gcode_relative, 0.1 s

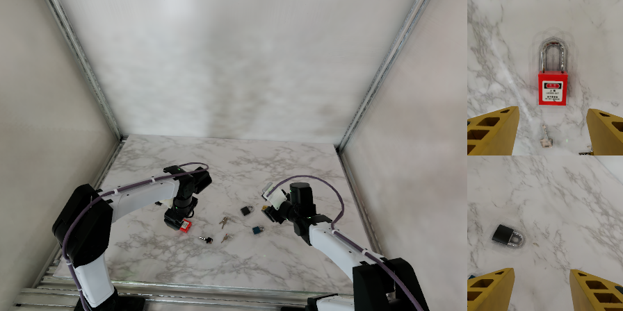R 343 -180 110, 64 41 -64, 71 -64 30, 49. L 278 141 79, 7 19 -98, 93 -38 -1, 57. Camera -86 -49 825, 67 2 -74, 5 -100 2

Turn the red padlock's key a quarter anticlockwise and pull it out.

T1 G91 G1 X0.5 Y-0.8 Z0.0 A0.0 B0.0 C-0.4 S49.6
T2 G91 G1 X0.0 Y0.0 Z0.0 A0.0 B0.0 C0.0 S58.4
